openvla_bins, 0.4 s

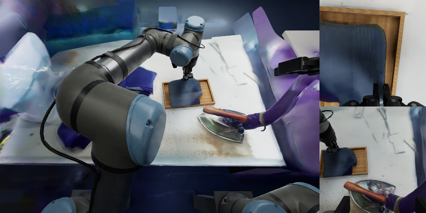R 363 -94 424, 0 -3 100, 100 -1 0, 88. L 140 -158 845, 1 48 88, -16 -87 47, 9. Camera 771, -1 -47 -88

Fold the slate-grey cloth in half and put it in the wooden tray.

128 128 128 128 128 128 255 126 111 145 128 128 128 0
